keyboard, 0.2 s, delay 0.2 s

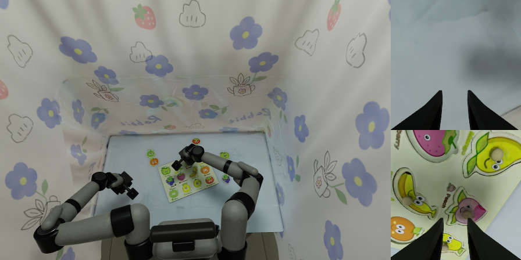R -64 1252 548, 0 100 0, -68 0 73, 26. L -391 1191 378, 1 100 1, -64 1 -77, 27. Camera 1299, -2 85 52, 100 2 0

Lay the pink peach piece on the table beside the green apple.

R> a2 f4 w3
